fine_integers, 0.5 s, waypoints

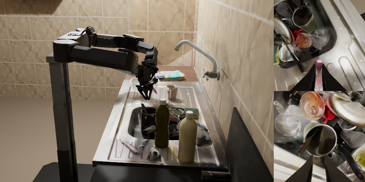R 448 -80 124, 22 -16 -96, 69 -67 27, 22. L 445 132 169, -5 -59 -80, -91 36 -20, 11. Camera 536 -1773 789, -8 94 -34, 100 9 0
44764,-8040,12447,26699,11315,2015,2158,44463,13215,16855,14346,-22479,6957,1119

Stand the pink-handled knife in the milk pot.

42831,-15160,12942,25894,13915,2193,4434,44351,12211,17193,14292,-22446,7032,0
